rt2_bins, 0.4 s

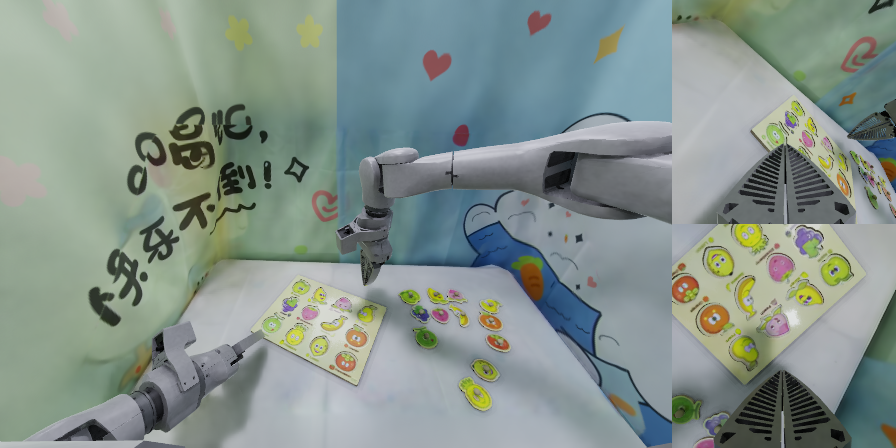R 386 -65 61, 4 2 -100, 93 36 5, 0. L 226 207 50, 78 -37 -50, 6 -76 65, 0. Base. Camera -119 25 584, 84 0 -54, 0 -100 0

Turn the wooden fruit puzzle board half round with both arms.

0 125 128 118 128 129 128 255 128 129 124 89 151 147 255 128 128 128
